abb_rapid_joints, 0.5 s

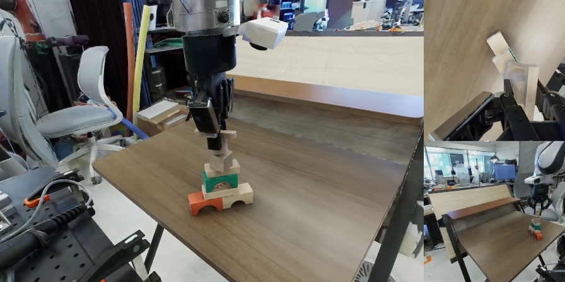R joints -28 19 16 -128 -11 147 -123, 536 -103 147, 0 0 -100, -87 -49 0, 29. Camera 288 -391 334, 56 69 -45, 74 -66 -9
MoveAbsJ [-28.0,18.8,16.4,-128.3,-10.6,146.5,-122.8], vmax, fine, tool0;
g_MoveTo 29.0;

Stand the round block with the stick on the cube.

MoveAbsJ [-27.8,19.8,16.2,-127.7,-11.3,147.0,-121.7], vmax, fine, tool0;
g_MoveTo 61.3;
